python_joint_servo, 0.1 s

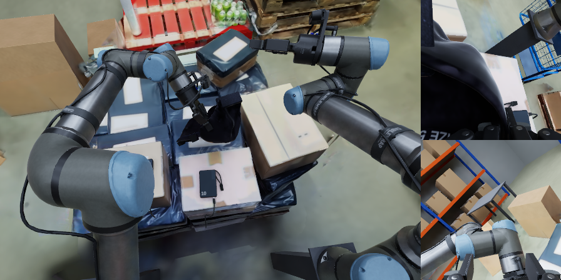R joints -76 -110 -100 17 143 33, 627 -160 697, 40 91 -14, 62 -38 -69, 58. L joints -103 -135 -59 -115 56 89, 537 -20 405, -65 -45 -62, -74 17 65, 9. Camera 125 25 1161, 43 -5 -90, -12 -99 0
right.servo_j([-1.321, -1.924, -1.749, 0.293, 2.495, 0.576])
right.gripper.move(0.058)
left.servo_j([-1.801, -2.360, -1.035, -2.001, 0.970, 1.555])
left.gripper.move(0.009)

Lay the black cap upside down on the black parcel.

left.servo_j([-1.862, -2.383, -1.069, -1.783, 1.088, 1.325])
left.gripper.move(0.000)
